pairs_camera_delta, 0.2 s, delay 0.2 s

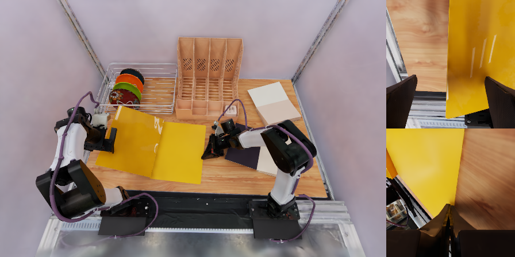R 52 133 898, -76 31 57, 65 40 64, 0. L -396 89 811, -4 25 97, 99 11 1, 83. Camera 855, -1 -51 -86

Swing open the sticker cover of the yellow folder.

R: position x=+7 y=+7 z=+4 rotation rx=-0.9 ry=+2.0 rz=-0.5 | L: position x=-3 y=-2 z=+31 rotation rx=+1.3 ry=+4.0 rz=+4.3 grip=+1
